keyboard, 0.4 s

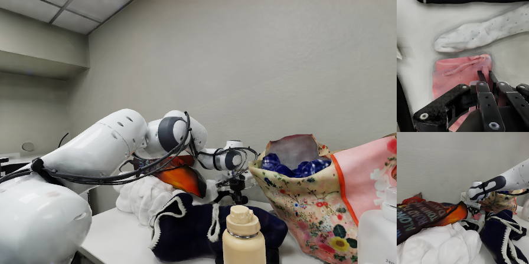R 169 416 935, 0 100 0, 11 0 99, 9. Camera 437, 0 2 100, 100 6 0

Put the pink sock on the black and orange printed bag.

> a1 r23 x9
